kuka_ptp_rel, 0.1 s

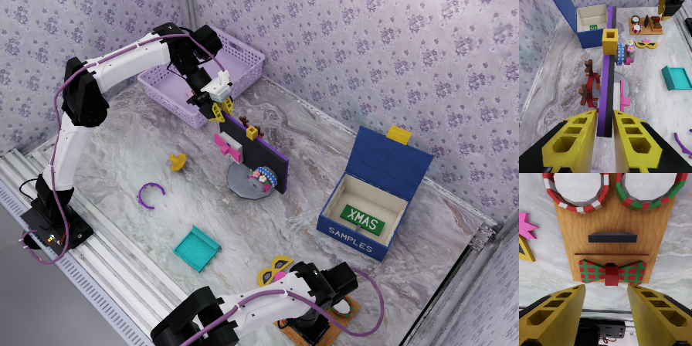R joints -16 78 46 -58 -2 -17, 195 -356 53, 0 3 -100, 0 -100 -3, 52. L joints -11 128 126 -76 44 75, 444 113 185, 4 -71 -70, -100 -3 -2, 18. Camera -68 -481 1057, 42 38 -82, 67 -74 -1

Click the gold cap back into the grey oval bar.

R: PTP_REL {A1 2.16, A2 1.80, A3 3.52, A4 -0.72, A5 -2.96, A6 -3.41}
R: GRIP(65.6)
L: PTP_REL {A1 0.03, A2 -0.08, A3 -0.14, A4 0.04, A5 0.01, A6 0.04}
L: GRIP(17.9)
